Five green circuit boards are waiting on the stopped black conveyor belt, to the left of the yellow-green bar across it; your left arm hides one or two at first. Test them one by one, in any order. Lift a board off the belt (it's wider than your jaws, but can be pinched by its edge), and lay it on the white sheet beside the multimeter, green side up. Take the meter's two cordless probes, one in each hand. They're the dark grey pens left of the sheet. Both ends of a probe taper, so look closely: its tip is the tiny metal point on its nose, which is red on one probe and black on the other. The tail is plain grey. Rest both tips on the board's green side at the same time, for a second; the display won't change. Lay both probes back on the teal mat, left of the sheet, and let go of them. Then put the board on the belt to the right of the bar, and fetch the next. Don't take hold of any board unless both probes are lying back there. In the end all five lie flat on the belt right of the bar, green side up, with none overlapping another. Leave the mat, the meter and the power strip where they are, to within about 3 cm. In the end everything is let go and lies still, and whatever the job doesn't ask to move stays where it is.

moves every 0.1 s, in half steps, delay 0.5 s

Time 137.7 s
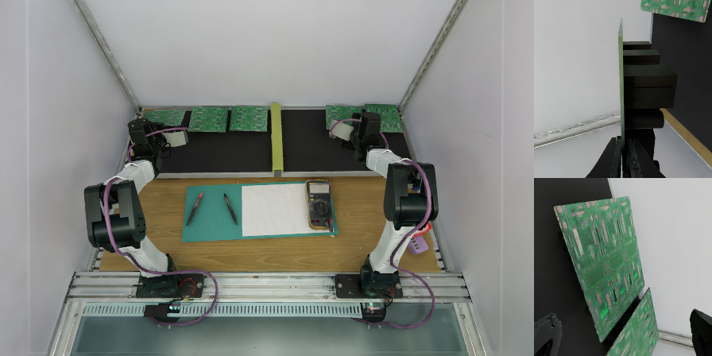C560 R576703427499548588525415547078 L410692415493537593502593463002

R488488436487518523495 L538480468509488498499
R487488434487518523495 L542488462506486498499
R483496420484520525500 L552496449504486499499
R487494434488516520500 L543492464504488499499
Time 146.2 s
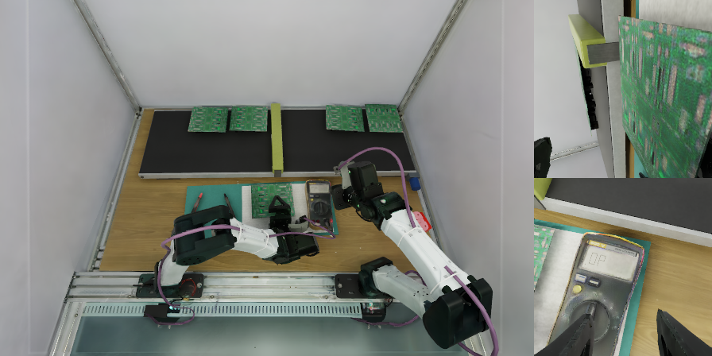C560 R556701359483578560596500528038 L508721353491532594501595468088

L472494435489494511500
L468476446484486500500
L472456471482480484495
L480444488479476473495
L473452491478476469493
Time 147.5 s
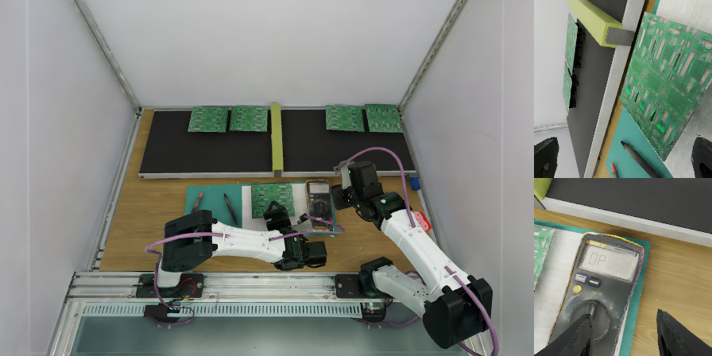C560 R556701359483578560596500528038 L508706341489545588532586460078

R428488508509512505500 L427536494473488473495
R429486510509514505500 L437536494474492477500
R427484511508514507500 L435538492474494477494
R423478512509512508500 L434540491474494480494
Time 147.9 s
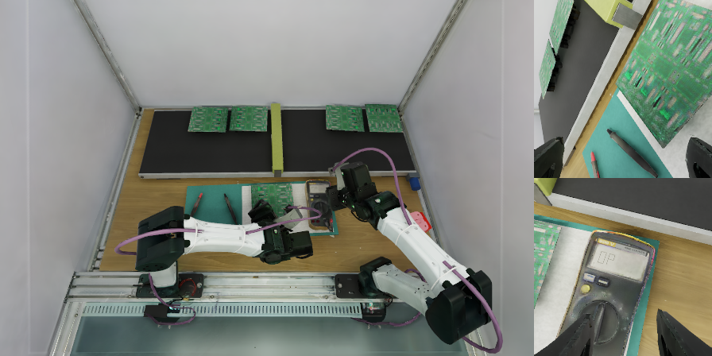C560 R551703358483579559596499529038 L498705342491554584550575457072

R417474511509510508500 L431540490474494480500
R443472514509512508500 L454536490477498487500
R441474513509512508500 L455538487476500489495
R437478511508510507500 L450542486474502487495
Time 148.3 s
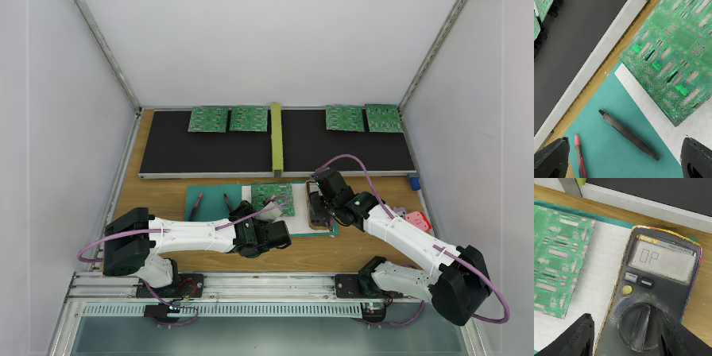C560 R539707355483580557595498532038 L486706343494562579565562456065

R421484506507508505500 L434546483472500484500
R410490499505504503500 L428544483471502479494
R415492498504506502500 L435542482469504476494
R422490501504506502500 L444546480468508479500
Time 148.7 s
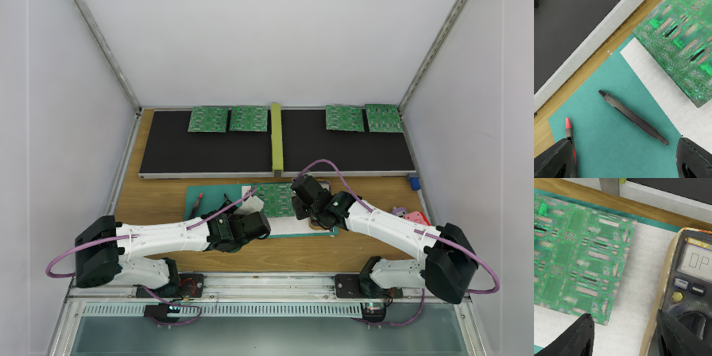C560 R527709353481581556594498534038 L476707344498567574575549457060

R420488502503508500500 L449546477467510478495
R420492502503506500500 L451548473466512476495
R423492499502506499500 L454548470467514475500
R425498495502506496500 L453544473470512475495
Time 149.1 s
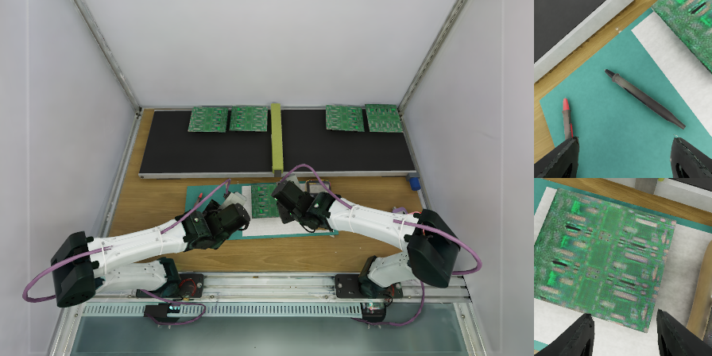C560 R515712351481582554593498536038 L465709344502573569583536459053

R427498494502506496500 L455542475471512477495
R431496496502506496500 L463540478476512479500
R439496497502504496500 L468536482478512482500
R450492501502506496500 L479536483480512485500
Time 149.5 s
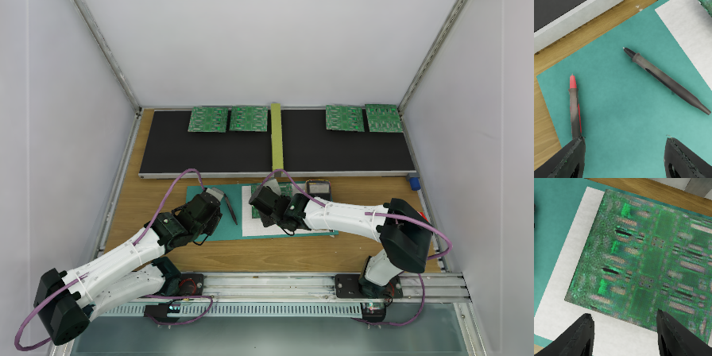C560 R500714348480583552592498538038 L453710345509577563591520463046

R457490503502506496500 L484532487482510486500
R471488505502506496500 L496530488484512490500
R479488506505506496500 L500528490485512491500
R485488507505506496500 L503524490489510493500
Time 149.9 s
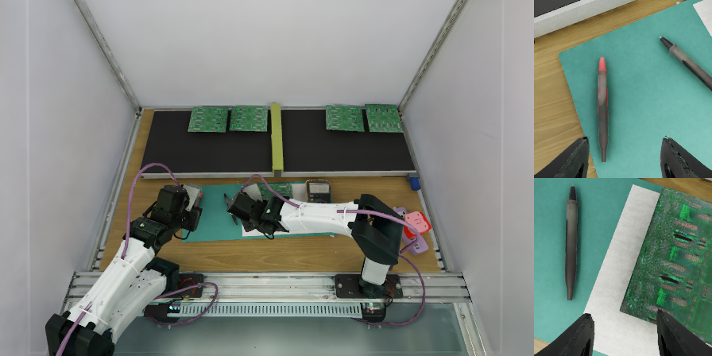C560 R487717346479584550591499540038 L440710346513578561595507471042

R484486505505504496500 L501520492491506495500
R483486508505504496500 L502518493492506496500
R486484508503506498500 L502518493492506496500
R489482511504506499500 L505518493493506495500
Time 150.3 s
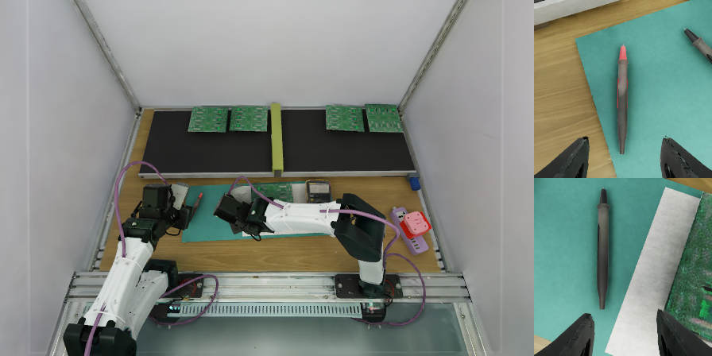C560 R479719344479584549591499541038 L434712346513580558597503475042

R490480516506506501500 L508518494493508495500
R491480515506506501500 L512518493493510495500
R494480515506506501500 L514518492493510495500
R496480514506506501500 L515518493493510495500
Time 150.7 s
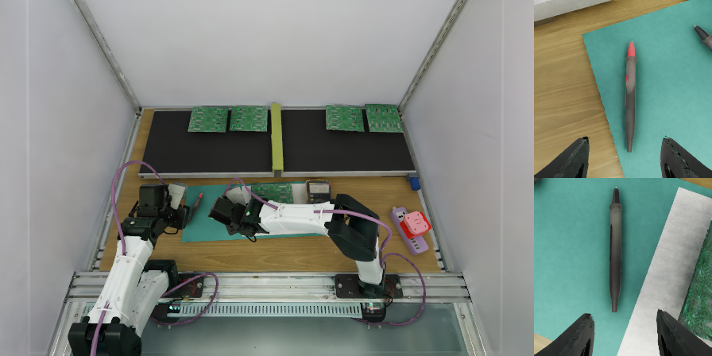C560 R475720344478585549591499542038 L431713346511581558597503477042

R498480514506506501500 L515518493493510495500
R497480512506506501500 L514518492493510495500
R497480512506506501500 L512516493493508495500
R500482513504506499500 L508510494496504495500
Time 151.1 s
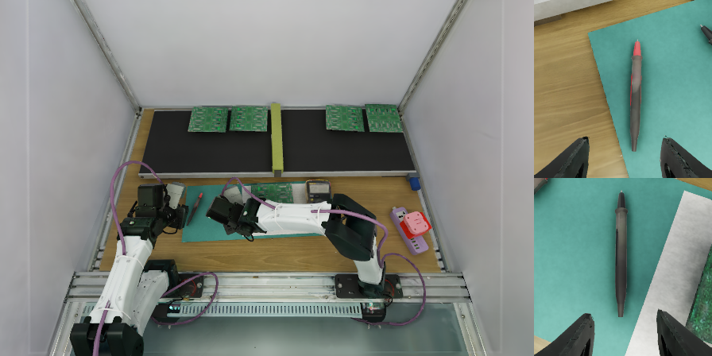C560 R474720344478584549591500542038 L430713346510581558598503478042

R505490509503504498500 L505504496
R508498504 L502502499
R508504501
R506504501
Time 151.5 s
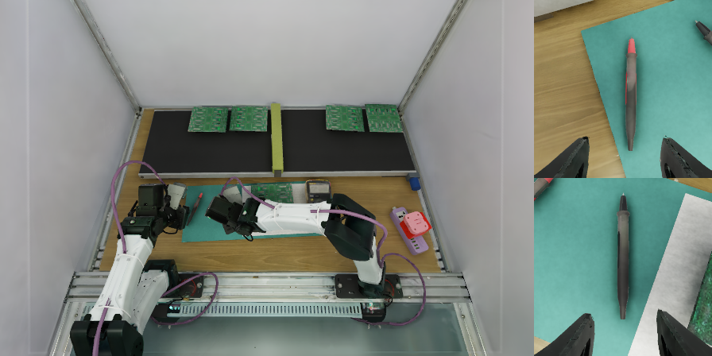C560 R473719345477584549591500541038 L431714346513582556597502475042

hold
hold
hold
R487504510501498504500 L499500521507500502500
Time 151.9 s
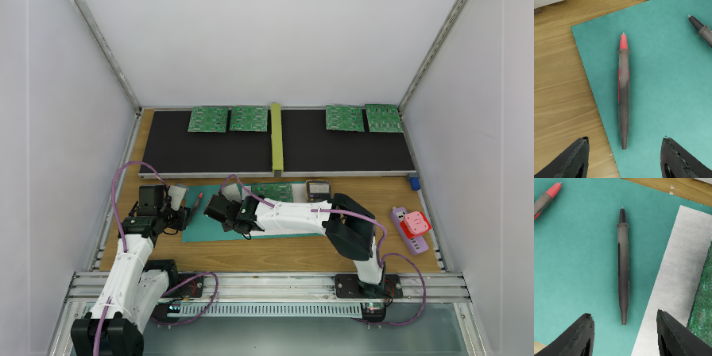C560 R473717346478583551592499540038 L432715345515582555596500473042

R475510523501498507500 L501500543515498503500
R463524537500496510500 L506510566522498503500
R451532548503494513500 L510514584527498502500
R453542560503494513500 L514530586522498503500
R454544561501494512500 L513534581518498501500
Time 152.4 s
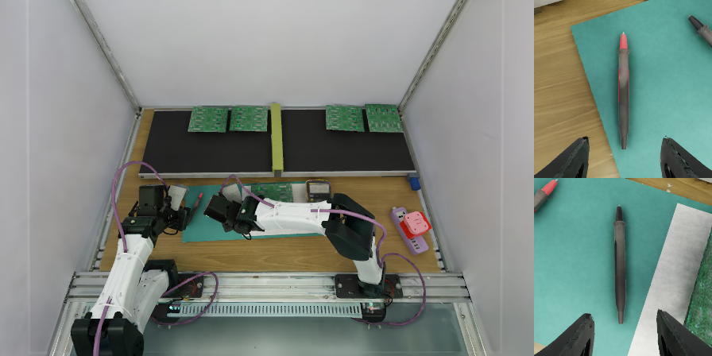C560 R473717346479583551592499540038 L432715345515582555596500473042

R457530546501492512500 L509520567518498501500
R465524533502492509500 L507516548514498502500
R472516522501492507500 L506510536511498501500
R473514521501494507500 L507516525506498501500
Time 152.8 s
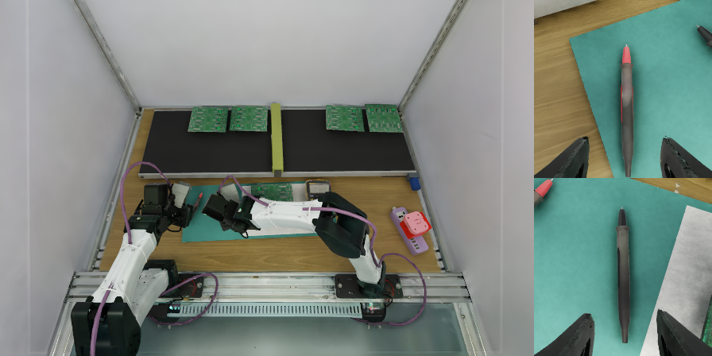C560 R471723350480583552592498539038 L434720351516580558596501473042

R479512519501494507500 L505518516
R486512514499496506500 L502514509501498502500
R488510507499494506500 L501510507
R490510503498494504500 L498510504501498502500
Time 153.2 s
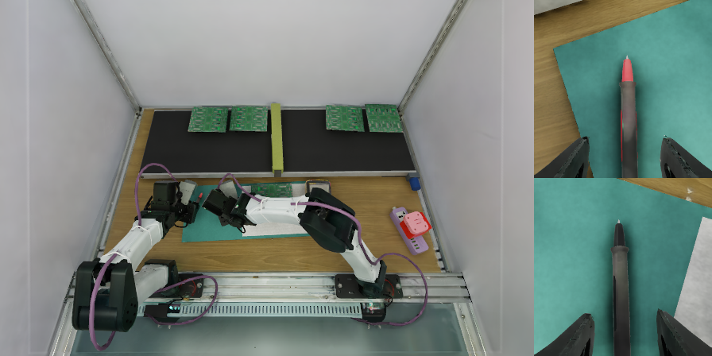C560 R468731356480583552592498539038 L435728358516580557596501472042

R492512499498494504500 L498512501500498503500
R494514499 L497510502
R496512498 L498508501498498501500
R499512496497496500500 L498510497497498502500
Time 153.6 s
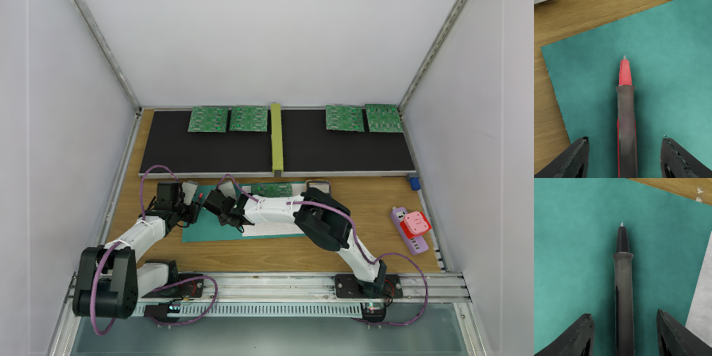C560 R467734357480583552592498539038 L436732358517581556596500471042

R501512494 L497506500
R502512496
R502510496
R501510494
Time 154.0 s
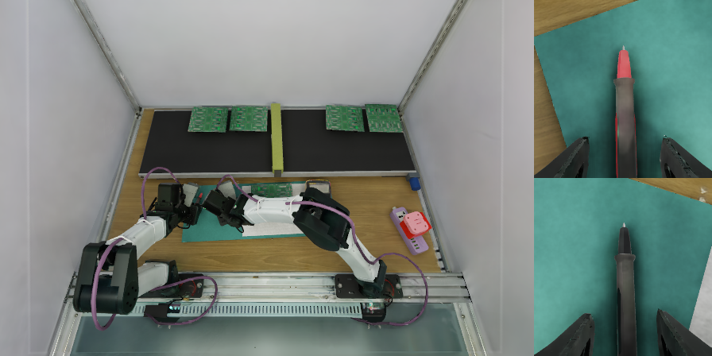C560 R467734357480583553592498539038 L436734357517582555596500472042

R501510494
R501508494
R500508497
R500508497
